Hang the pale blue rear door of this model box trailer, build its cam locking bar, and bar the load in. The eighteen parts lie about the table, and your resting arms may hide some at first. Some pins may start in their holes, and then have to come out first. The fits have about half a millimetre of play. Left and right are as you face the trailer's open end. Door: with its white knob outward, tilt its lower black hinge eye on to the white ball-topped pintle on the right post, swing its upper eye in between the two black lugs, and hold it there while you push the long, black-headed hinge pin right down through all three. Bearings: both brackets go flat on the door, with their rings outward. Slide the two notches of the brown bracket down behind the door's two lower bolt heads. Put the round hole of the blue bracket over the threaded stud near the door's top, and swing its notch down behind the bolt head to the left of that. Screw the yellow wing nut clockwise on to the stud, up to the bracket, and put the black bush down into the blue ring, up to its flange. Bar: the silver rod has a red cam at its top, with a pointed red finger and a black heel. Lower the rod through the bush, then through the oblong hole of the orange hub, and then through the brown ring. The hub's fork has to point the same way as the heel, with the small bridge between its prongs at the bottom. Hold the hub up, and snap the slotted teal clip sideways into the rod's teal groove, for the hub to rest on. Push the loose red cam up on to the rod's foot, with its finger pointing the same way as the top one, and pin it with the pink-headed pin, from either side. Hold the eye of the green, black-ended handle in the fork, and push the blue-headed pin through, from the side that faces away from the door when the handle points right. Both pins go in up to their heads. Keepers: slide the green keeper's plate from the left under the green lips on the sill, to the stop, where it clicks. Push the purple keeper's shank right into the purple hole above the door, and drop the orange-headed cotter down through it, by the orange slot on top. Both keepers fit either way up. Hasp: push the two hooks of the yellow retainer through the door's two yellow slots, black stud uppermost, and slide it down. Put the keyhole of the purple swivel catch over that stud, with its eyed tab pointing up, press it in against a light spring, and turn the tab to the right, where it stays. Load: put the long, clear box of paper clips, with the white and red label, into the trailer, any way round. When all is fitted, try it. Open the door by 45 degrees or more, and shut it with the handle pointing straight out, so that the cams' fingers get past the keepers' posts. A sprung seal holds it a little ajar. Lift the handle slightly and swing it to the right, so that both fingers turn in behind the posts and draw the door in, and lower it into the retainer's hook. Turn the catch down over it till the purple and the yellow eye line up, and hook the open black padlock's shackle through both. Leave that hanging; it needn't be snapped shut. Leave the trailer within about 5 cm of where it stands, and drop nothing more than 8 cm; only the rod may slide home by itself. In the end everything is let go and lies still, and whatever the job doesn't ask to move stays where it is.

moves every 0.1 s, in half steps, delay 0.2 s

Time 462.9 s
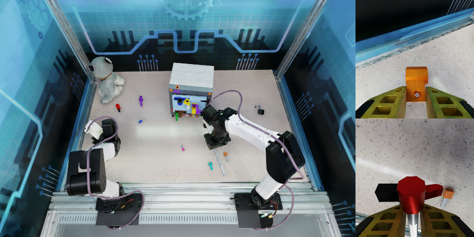C559 R538726346495600497594506535012 L396730365435555552552483583019

R458392537540494526490 L553504489504524468490
R459390545542494528490 L555506487504524468490
R459392551542494526490 L551506487504522468490
R458386559546494527490 L551502487504522468490
R454380567550492529490 L553500489506522466490
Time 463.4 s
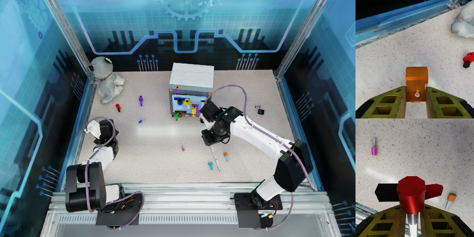C559 R532714348485598509591510540012 L404728366453561564560469573019

R454378567550492529490 L553500489506522468490
R452370571554492531490 L555498489506524466490
R452366571556492531490 L555500489506524466490
R454366569556492531490 L553498489506524468490
R452358569556492533490 L558496490506524466490
